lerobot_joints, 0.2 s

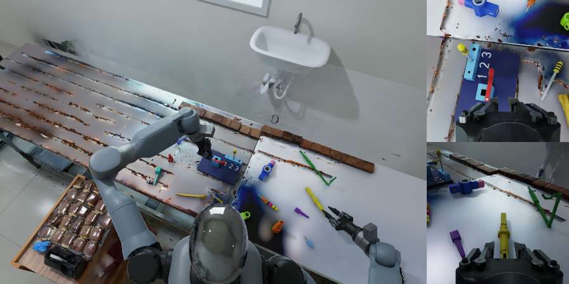R joints -129 38 88 98 52 -4 -51, 336 -511 51, 76 42 -51, 48 -88 0, 34. L joints 131 57 -103 -81 -39 29 71, 525 51 132, -2 -32 -95, -97 22 -5, 18. Camera -125 12 1229, 56 2 -83, 7 -100 2
{"right_j1.pos": -129.4, "right_j2.pos": 37.5, "right_j3.pos": 88.2, "right_j4.pos": 97.8, "right_j5.pos": 52.1, "right_j6.pos": -4.0, "right_j7.pos": -51.0, "right_grip.pos": 33, "left_j1.pos": 131.3, "left_j2.pos": 56.5, "left_j3.pos": -103.4, "left_j4.pos": -81.3, "left_j5.pos": -38.9, "left_j6.pos": 29.0, "left_j7.pos": 71.3, "left_grip.pos": 17}

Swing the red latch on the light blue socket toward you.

{"right_j1.pos": -129.2, "right_j2.pos": 37.3, "right_j3.pos": 87.8, "right_j4.pos": 97.7, "right_j5.pos": 52.1, "right_j6.pos": -3.9, "right_j7.pos": -50.7, "right_grip.pos": 33, "left_j1.pos": 132.1, "left_j2.pos": 62.6, "left_j3.pos": -102.7, "left_j4.pos": -75.7, "left_j5.pos": -38.3, "left_j6.pos": 26.2, "left_j7.pos": 73.7, "left_grip.pos": 18}
